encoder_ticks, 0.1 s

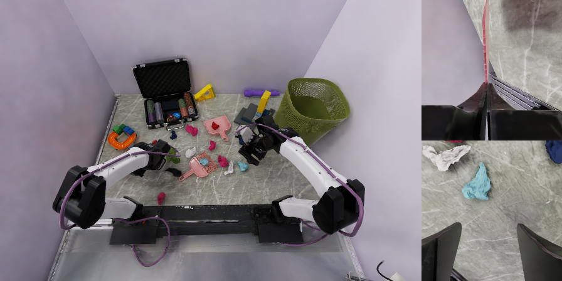R joints 19 74 57 -52 -13 -36, 239 -202 129, 27 33 -91, 84 -53 5, 67. L joints -27 79 41 -59 -50 -1, 186 356 104, 28 71 -64, -36 -54 -76, 1. Camera -122 7 858, 52 -3 -86, -2 -100 2
2269,2885,2695,1455,1904,1634,67,1744,2942,2517,1374,1480,2041,1

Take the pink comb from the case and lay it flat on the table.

2290,2923,2650,1504,1873,1599,67,1728,2959,2466,1430,1394,1946,0
